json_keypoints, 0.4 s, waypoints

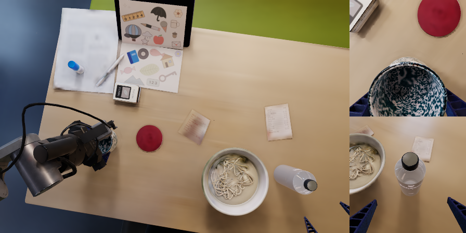R 268 -409 202, 60 38 -70, 53 -84 0, 103. L 340 247 87, 20 -23 -95, -74 -67 0, 88. Camera 407 16 904, 6 2 -100, 18 -98 -1
{"right": {"points": [196.3, -454.4, 286.9, 235.6, -357.1, 202.3, 301.4, -461.1, 202.7]}, "left": {"points": [316.0, 273.7, 201.7, 299.9, 210.1, 87.6, 380.1, 283.1, 87.1]}}

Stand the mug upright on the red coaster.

{"right": {"points": [196.5, -454.5, 286.9, 235.8, -357.1, 202.4, 301.5, -461.0, 202.6]}, "left": {"points": [349.3, 196.5, 205.8, 328.4, 151.0, 91.7, 392.3, 170.6, 91.7]}}
